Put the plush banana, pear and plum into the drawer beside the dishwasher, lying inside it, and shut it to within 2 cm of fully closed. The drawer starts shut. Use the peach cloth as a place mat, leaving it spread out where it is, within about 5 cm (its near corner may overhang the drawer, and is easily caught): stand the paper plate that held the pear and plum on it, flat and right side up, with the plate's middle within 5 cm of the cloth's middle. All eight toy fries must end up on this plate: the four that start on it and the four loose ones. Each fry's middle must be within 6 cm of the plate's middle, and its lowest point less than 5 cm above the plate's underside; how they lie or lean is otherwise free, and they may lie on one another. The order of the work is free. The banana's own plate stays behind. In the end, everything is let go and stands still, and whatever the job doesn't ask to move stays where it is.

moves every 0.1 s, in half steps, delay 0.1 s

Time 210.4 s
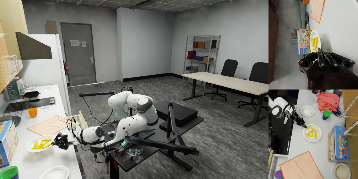C517 R360662469406531511531595499006e523614485

R452480574495520511494
R453482568495520511494
R453482571497520512494
R451480572497520512494
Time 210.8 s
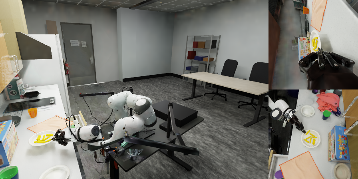C517 R355663482407531522531595496006e519615483

R455480567498518514494
R453480571498520514494
R452480574498520514494
R453480568498520514494e460534479
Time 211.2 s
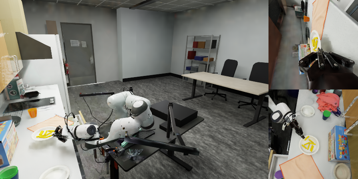C517 R350663494410530532530595493006e514616479

R450480571498520514494e454530477
R449480573497520512495
R453480571498518511494
R451480572498520511495
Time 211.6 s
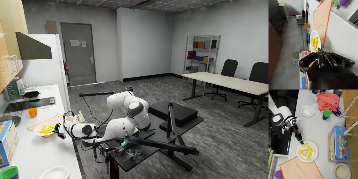C517 R345662505414529541528596491006e508617476

R451482572498520511495
R450482563498518511495
R447484563499518513494
R443484568499520513495
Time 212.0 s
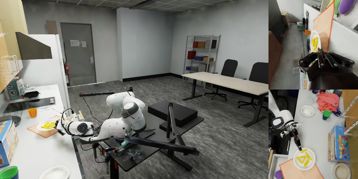C517 R341662518419529550527596487006e500617473

R444484563499518513495
R446488559501516512495
R451494548501512512495
R454496538501508512495e443522489
